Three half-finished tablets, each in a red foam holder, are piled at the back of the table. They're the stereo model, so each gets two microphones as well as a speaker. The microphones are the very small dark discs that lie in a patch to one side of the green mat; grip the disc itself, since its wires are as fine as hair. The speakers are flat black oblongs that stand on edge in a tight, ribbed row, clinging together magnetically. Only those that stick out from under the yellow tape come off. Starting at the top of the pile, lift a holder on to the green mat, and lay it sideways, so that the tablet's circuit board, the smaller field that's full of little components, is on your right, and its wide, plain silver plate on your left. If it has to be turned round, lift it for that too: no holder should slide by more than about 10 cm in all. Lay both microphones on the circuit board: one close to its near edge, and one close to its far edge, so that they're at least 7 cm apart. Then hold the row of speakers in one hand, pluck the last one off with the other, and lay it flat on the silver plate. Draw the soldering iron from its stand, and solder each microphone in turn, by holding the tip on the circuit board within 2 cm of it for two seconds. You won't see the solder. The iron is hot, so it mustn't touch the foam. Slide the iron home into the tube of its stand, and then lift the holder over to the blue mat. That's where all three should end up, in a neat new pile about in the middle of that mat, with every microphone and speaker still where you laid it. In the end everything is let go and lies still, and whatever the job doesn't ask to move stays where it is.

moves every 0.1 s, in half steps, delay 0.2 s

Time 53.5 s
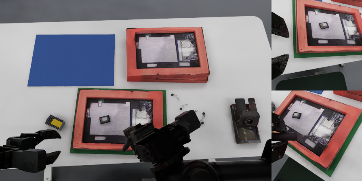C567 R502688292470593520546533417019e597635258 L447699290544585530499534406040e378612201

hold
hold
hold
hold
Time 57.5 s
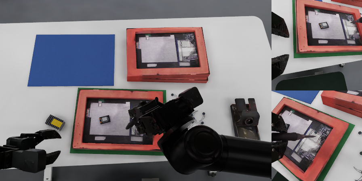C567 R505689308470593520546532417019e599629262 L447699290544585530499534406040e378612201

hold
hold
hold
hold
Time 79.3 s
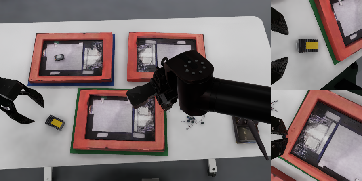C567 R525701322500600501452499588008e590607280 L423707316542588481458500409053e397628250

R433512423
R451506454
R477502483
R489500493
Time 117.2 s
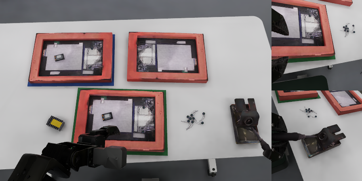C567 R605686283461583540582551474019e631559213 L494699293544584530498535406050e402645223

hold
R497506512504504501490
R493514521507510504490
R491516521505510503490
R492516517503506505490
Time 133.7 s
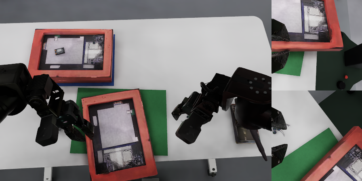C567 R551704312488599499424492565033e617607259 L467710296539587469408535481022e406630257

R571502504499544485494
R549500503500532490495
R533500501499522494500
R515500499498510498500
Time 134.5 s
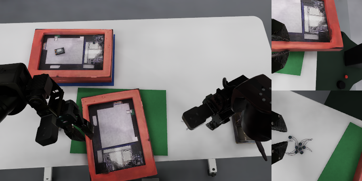C567 R567704313500600501452499588023e620607255 L467709296539587469408534480022e404629256

R503538503 L505452497500490500490
R500546500 L511442486500474498490
R501548496 L517446479502456498490
R500538490 L519460469500450498490
R502524490 L523472470500450498490
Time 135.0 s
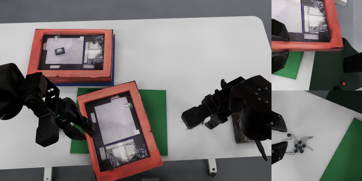C567 R567711315499600502452498588023e619609256 L470700296545587477414534462022e396626249

R502514492498500500477 L529480472500450500490
R502510492498500500477 L532482474500452500490
R500508492498498500484 L538484478500452500490
R500506492498498498494 L539488480502450500490
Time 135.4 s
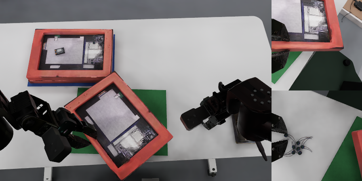C567 R567713315499600501452499588007e618610256 L476695292550587498438534429022e386623233

R502506492500500498494 L544490485502450498490
R501506494500500500494 L548490486500452498490e527552471
R501506494 L553498491500450498490e548576480
R501506494 L559502495501450496490
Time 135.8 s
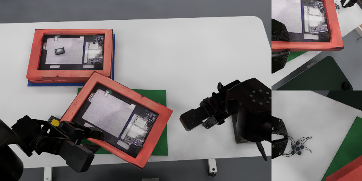C567 R567713315499600502452498588007e618610256 L481694291546587515464534413022e387627228

R501504494 L554530498501458496490
R501504494 L549556499501464496490
R501506494 L529564498500478500490
R501506494 L517554498500490500490
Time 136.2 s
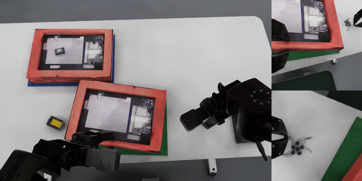C567 R567713315499600502452498588007e618610256 L490700291540587530495534406022e397640226

R501504494 L503532503
R501504494 L500516502
R501506494 L501506506
R501506494 L501506506
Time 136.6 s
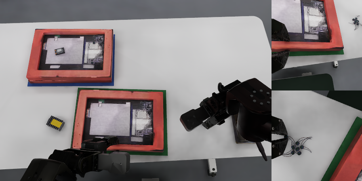C567 R567713315499600502452498588007e618610256 L492709290539587531499534406022e403645223

R501504494 L499502504502500500519
R501504494 L499500504502500500519
R501506494 L499500504502500500517
R501506494 L498500502502500500508
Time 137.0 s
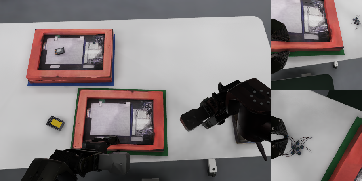C567 R567713315499600502452498588007e618610256 L493709291539587531499534406035e403645223

R501504494
R501504494
R501506494
R501506494
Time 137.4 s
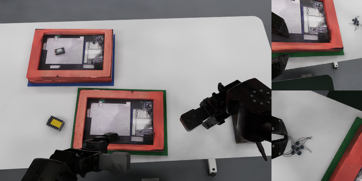C567 R567713315499600502452498588007e618610256 L493709291539586532499535406040e403645223

R501504494
R501504494
R501506494
R501506494
R501504494
R501504494
R501506494
R501506494
R495482493 L500474500
R492458492 L498446502
R441456487 L450454522492510498500
R396466487502498500494 L401476539484518498500
R355472478502494502494 L352488565485516505505
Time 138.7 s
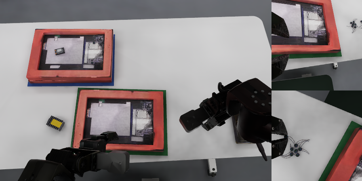C567 R564709312501600500454500589007e616610258 L492702290542587526495532405040e399641225

R356472476 L353490563483518502506
R355478471500494502494 L348490564481518502507
R355482470500492502494e407548549 L348490566483518502505
R369492473500494500494e407546539 L352498565483520502506e499484539
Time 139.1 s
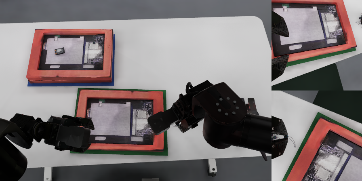C567 R537703308500600500452500588007e605616267 L464701300545589507479518404045e387628228

R379502473 L355508562481520502500e521506554
R415504485 L377520556484514500500
R446508486 L394530552486512499500
R479508493 L429530533488510499500
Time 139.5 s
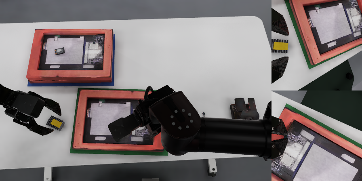C567 R514702303499600500450499586007e590622273 L435702311543590489464506407051e388625237

R493504496 L455524525492504500500
L482512514
L495504505
hold
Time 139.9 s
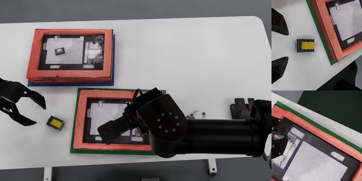C567 R511703303500600500450500586007e585624275 L424707315543589482460500408051e395627247

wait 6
R498514498
R495528495
R497528493
R497518495
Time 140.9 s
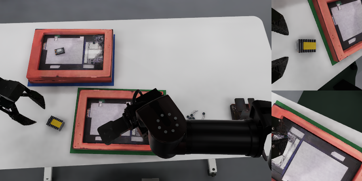C567 R511706303500600501450499587007e585624274 L424707315543589481460500408051e395627248

R498512500
R498510500
R500506498500498500516
R500504500500498500516
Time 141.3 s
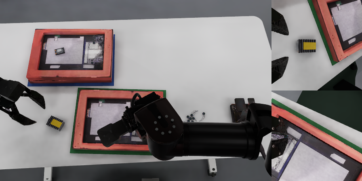C567 R511709302500600500450500587007e584626274 L425707315543589481460500408051e395627248

R500502500500498500513
R500500500500500500506
hold
hold
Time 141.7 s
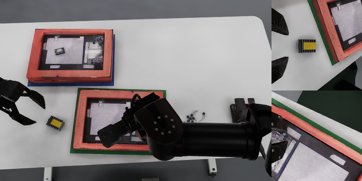C567 R511709302500600500449500586021e584626274 L425707315543589481460500408051e395627248

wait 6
R503474503
R507448504
R559458528
R608480547502502502500
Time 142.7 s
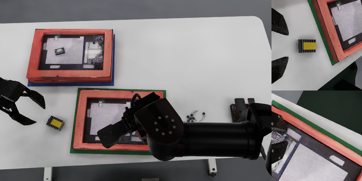C567 R513704301500600499448501585022e590623272 L425707315543589481460500408051e395627248

R646494561502508500500
R647496560504508501500
R647500558502506500500
R649502558500506500500
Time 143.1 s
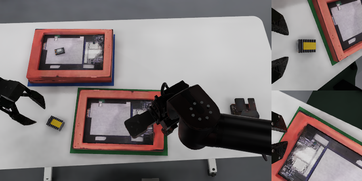C567 R535703310500600500449500586022e603617267 L425707315543589481460500408051e395627248

R639500558502506498500e556478453
R627496555504506499500e542482460
R589500534
R564498527
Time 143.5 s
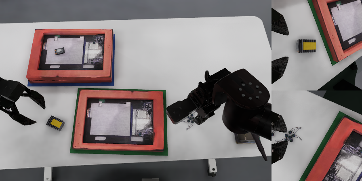C567 R561704319500600500450500586022e614612260 L425707315543589481460500408051e395627248

R527496516
R511494513
R500492508
R498492508
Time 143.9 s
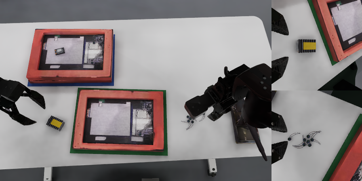C567 R569705321500600500451500587022e617610257 L425707315543589481460500408051e395627248

R498492508
R499494506
R499496504
hold
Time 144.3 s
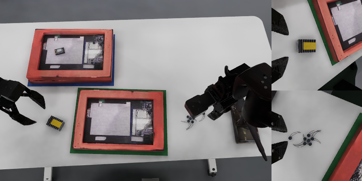C567 R569704322500600500451500587022e617610257 L425707315543589481460500408051e395627248

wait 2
R500518502
R502538502500502500500
R500548498
R500550492
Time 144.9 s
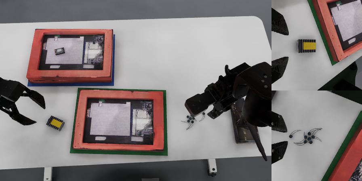C567 R569706324499600502452498588022e617611257 L425707315543589481460500408051e395627248

R500540490
R501528488
R500516490496498499478
R500512490496498499478
